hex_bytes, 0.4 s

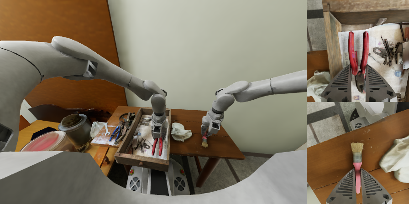R 373 545 436, 4 99 11, -91 -1 41, 16. L 33 533 398, 2 100 8, -98 1 18, 49. Base. Camera 582, -1 51 86, 100 1 0

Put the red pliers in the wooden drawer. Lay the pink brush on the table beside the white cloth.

7FA7DB880800800800EA480F7F288B800800800A2F800800800
